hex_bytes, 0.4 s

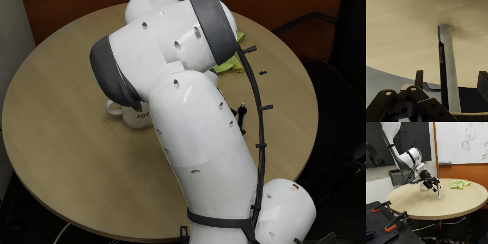R 140 1090 885, 67 72 18, -26 0 97, 63. Camera 1168, 0 77 63, 100 0 0

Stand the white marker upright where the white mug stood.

7B180258F7F57FB7F7015
